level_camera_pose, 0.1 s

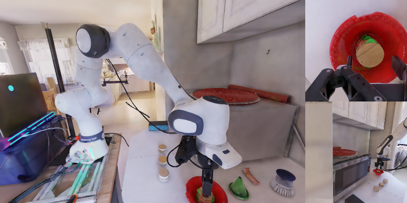R 180 445 355, 0 100 2, 39 -2 92, 65. Camera 523, -1 28 96, 100 5 0
R545611339500600502539498592065

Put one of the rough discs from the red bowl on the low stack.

R545612338500600501538499592065
